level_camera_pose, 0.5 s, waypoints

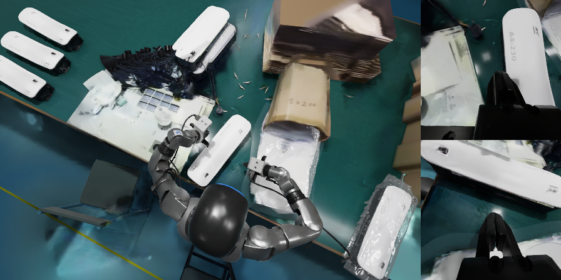R 159 845 131, -69 65 33, 35 -11 93, 0. L -10 817 273, 48 78 41, 74 -10 -67, 0. Camera 917, 0 96 28, 100 0 0
R540711283431565533535489593000 L497704318548578541574490433000

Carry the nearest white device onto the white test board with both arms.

R534712285432562538535482592000
